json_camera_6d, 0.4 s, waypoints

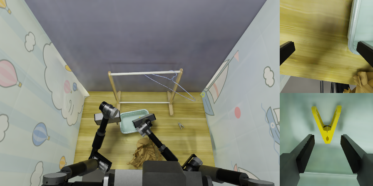R 7 196 1327, -16 5 99, -92 36 -17, 33. L -197 213 1186, -1 49 87, 99 -15 9, 82. Camera 1307, -1 -45 -89
{"right": {"position": [0.007, 0.196, 1.327], "rotation": [0.363, 0.932, 0.008, -0.918, 0.359, -0.169], "gripper": 0.033}, "left": {"position": [-0.197, 0.213, 1.186], "rotation": [-0.170, -0.860, 0.481, 0.985, -0.145, 0.089], "gripper": 0.082}}

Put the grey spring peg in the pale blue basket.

{"right": {"position": [0.025, 0.161, 1.256], "rotation": [0.354, 0.934, 0.050, -0.920, 0.358, -0.158], "gripper": 0.038}, "left": {"position": [-0.195, 0.213, 1.184], "rotation": [-0.161, -0.863, 0.479, 0.987, -0.138, 0.083], "gripper": 0.082}}
